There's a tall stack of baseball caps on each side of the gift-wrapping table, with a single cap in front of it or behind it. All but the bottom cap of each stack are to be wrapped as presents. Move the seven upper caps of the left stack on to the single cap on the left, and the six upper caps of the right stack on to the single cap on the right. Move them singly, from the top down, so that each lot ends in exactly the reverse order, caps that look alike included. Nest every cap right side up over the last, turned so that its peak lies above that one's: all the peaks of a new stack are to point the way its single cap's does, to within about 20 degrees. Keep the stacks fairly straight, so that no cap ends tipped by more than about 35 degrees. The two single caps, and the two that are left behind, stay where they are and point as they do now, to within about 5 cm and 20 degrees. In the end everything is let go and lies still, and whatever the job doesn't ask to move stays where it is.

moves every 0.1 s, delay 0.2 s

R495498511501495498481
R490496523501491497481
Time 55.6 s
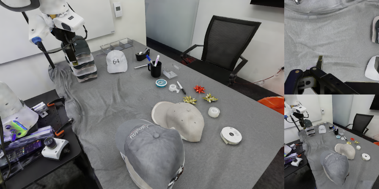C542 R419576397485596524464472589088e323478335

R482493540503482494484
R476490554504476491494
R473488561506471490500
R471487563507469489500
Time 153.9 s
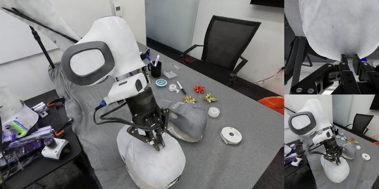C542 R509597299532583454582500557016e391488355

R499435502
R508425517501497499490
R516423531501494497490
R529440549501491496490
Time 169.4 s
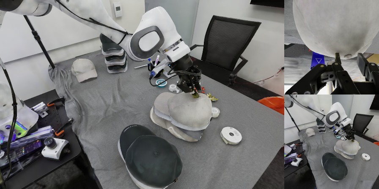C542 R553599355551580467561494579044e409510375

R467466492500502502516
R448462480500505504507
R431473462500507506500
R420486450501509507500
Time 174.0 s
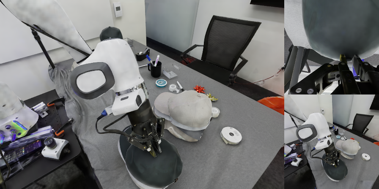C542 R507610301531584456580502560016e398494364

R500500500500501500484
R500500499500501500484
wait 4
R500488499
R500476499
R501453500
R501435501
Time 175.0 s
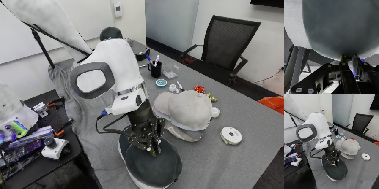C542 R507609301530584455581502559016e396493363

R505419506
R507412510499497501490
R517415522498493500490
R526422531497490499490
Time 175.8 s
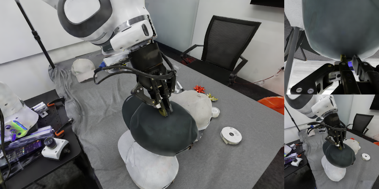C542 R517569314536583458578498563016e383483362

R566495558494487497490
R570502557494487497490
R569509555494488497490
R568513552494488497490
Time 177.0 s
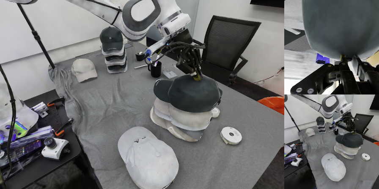C542 R549581353548579462562500578016e402502377

R506525503500498497490
R504523503500498497490
R502521504500497497490
R502520504500497497490
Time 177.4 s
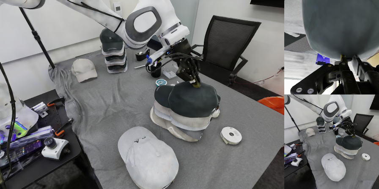C542 R549588354549579462563499578016e404505378

R502514503500498497490
R503510501499498497490
R504506500499498497490
R505504500499498497490
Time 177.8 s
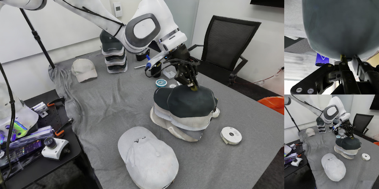C542 R548591355549579462563499578016e405506379

R505504499499498497490
R505504499499498498490
R504504498498498498490
R503503499
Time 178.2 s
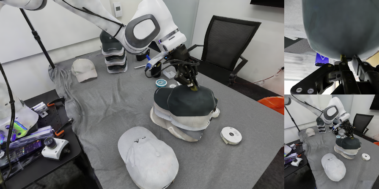C542 R549592355550578463562498578016e405506379

R502502499
hold
hold
R500498500
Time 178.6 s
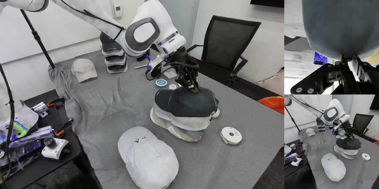C542 R549593355551577462561498579016e405507379

hold
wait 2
R500498500501500500540
R500498500501500500540
R500497500501500500540
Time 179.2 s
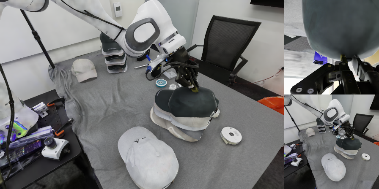C542 R550593355552577462561498579016e405507379

R499497500501500500540
R493483504501500501534
R486471507500500501525
R465465492501503503516
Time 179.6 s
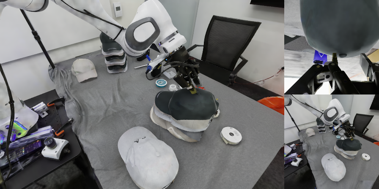C542 R550592355552577462561498579053e404505379

R444465476502506505507
R429480455503509507500
R422495442504511509500
R421510435505512509500
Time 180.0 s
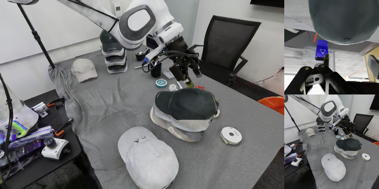C542 R543580349551576460564498577070e398499378

R423518435505512509500
R429527437505511509500
R435532441505510508500
R446544445505510507500
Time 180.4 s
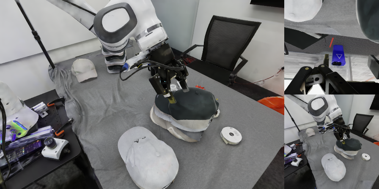C542 R523583326540580456573501568070e391490372

R455553447505510505500
R470559456504508504500
R483564465504507503500
R496559478503504502500
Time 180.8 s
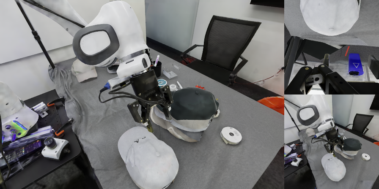C542 R508596309529584454580504560070e391489368

R504553486
R507542491
R510532493
R510519494
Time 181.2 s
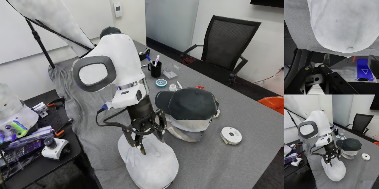C542 R505612303526585455582505556070e398495367

R510510495
R508504496
R507502497
R506502498
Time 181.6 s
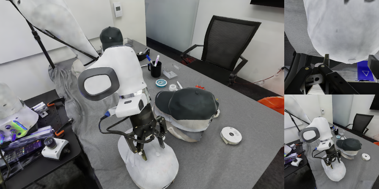C542 R506617303526585454582505556069e401498367

R506503498
R505503497
R503502498
R502502498
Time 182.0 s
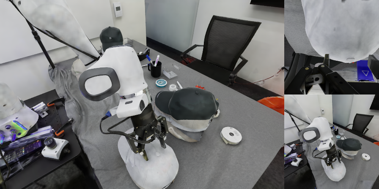C542 R507617302526586455583504556070e402498367

hold
hold
hold
hold
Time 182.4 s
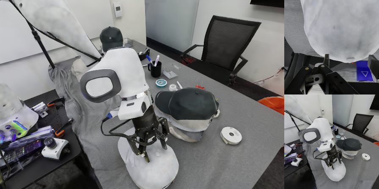C542 R508617302526586456582504557069e402499366

hold
R499499501500500500460
R499499501500500500460
R499499501500500500460
R499499501500500500460
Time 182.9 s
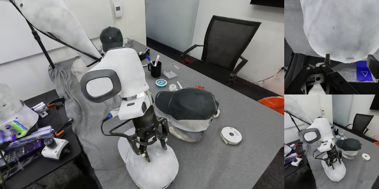C542 R508617302526586456582504557057e402499366

R499499501500500500460
R499499501500500500463
R499499501500500500472
R499499501500500500482
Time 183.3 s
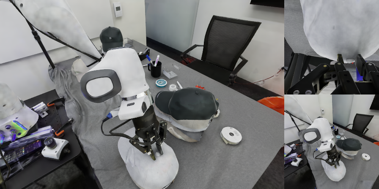C542 R508617302526586456582504557018e402499366

R499499501500500500484
R499499500500500500484
R499499500500500500484
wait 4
R499486500
R499472500
R499449501
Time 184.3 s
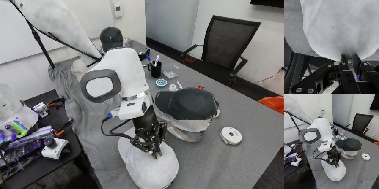C542 R508617302526586456582504557016e401498366

R497430501
R497415505
R498407507
R505406514500499502490
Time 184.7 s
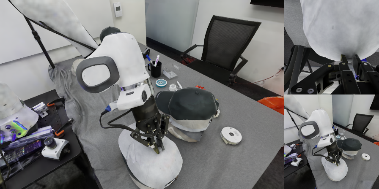C542 R510602302528585455582503557016e395493366

R511408520499497501490
R523418530498494500490
R533428538497492500490
R545446547496490499490
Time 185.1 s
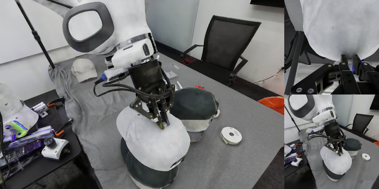C542 R514574308531585458580501560016e385485363

R554461554495490499490
R561479559496490499490
R567493561495490499490
R570505560495491499490
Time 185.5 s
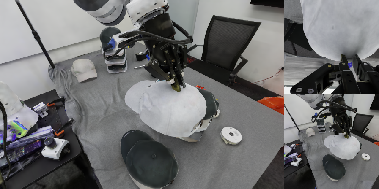C542 R526558324539583461572499569016e385485366

R572513557495491499490
R566523548495493500490
R559530541496495500490
R543539525496497500490
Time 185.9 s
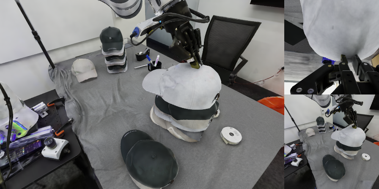C542 R543559345546581464564498577016e394493372

R530546514
R518547505
R512544501
R508538501
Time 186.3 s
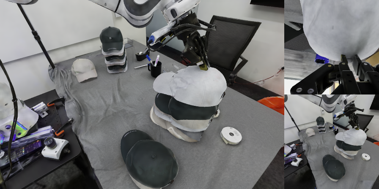C542 R551570352547580462561502580016e403502376

R504534503
R501530504502502499490
R498528505502502499490
R498525506502502499490
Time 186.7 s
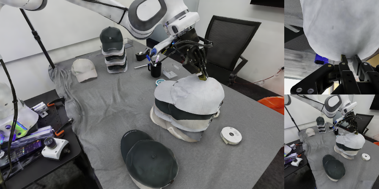C542 R552580352547580462560503580016e405506378

R497523506502502499490
R498518506502502499490
R500514505
R501510504
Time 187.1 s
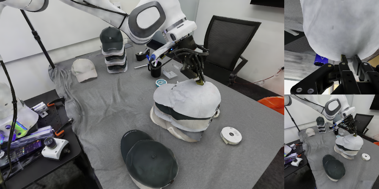C542 R551584353547580462560502580016e406507378

R501508503
R501508502
R501508502
R501507502
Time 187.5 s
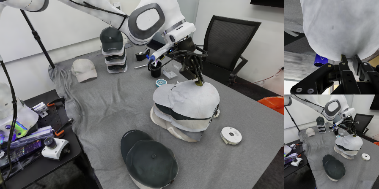C542 R551585353547580463561502580016e406507379

R502506501
R502503500
hold
hold
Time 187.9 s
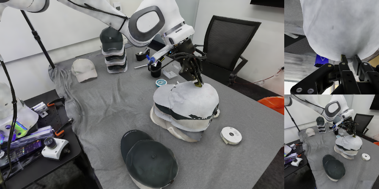C542 R551587354547580463562501579016e406507379

R501498499
R501498499
R501498499
R501498499
R501498499
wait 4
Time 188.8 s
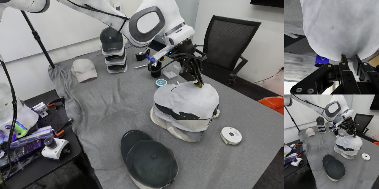C542 R552587354547580463562500579016e406508379

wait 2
R499500500499500500540
R499500500499500500540
R499499500499500500540
R499498500500500500540
